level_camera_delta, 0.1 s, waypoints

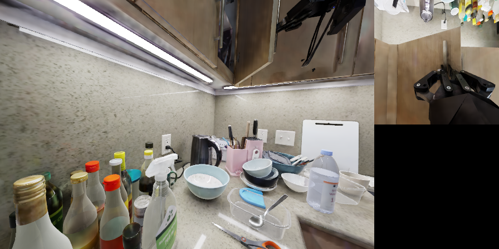R 339 -333 493, -79 37 48, -52 0 -85, 13. Camera 392, 0 10 100, 100 -2 0

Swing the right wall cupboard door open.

R570502512500492499487
